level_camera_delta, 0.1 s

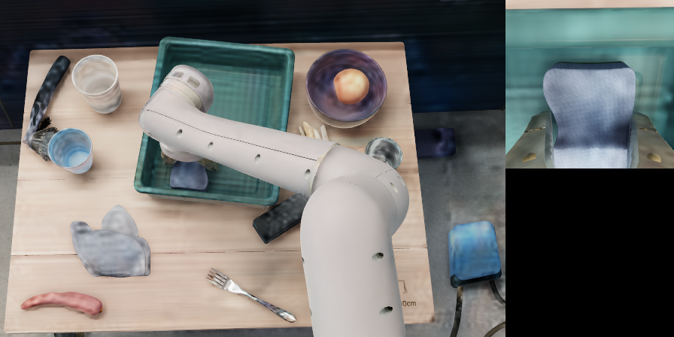R -119 1303 480, 0 100 0, -99 0 11, 72. Camera 1322, 0 94 34, 100 0 0

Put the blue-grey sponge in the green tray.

R500499500500500500477
